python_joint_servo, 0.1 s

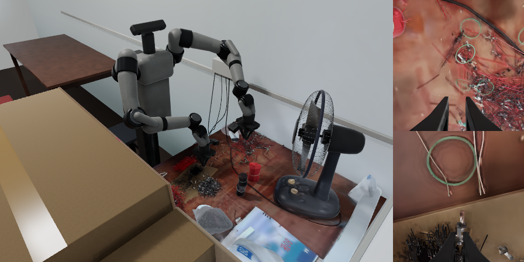R joints -39 17 -79 -99 -26 64 -61, 359 27 28, 1 0 -100, 99 17 1, 5. L joints -65 48 -71 -95 -4 30 -69, 475 197 179, 0 -1 -100, -99 12 0, 13. Camera 1103 -692 942, -61 55 -56, 67 74 0
right.servo_j([-0.683, 0.301, -1.373, -1.720, -0.453, 1.123, -1.060])
right.gripper.move(0.005)
left.servo_j([-1.134, 0.830, -1.231, -1.652, -0.076, 0.516, -1.198])
left.gripper.move(0.013)

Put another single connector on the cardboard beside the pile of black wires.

right.servo_j([-0.674, 0.293, -1.381, -1.702, -0.462, 1.102, -1.053])
right.gripper.move(0.000)
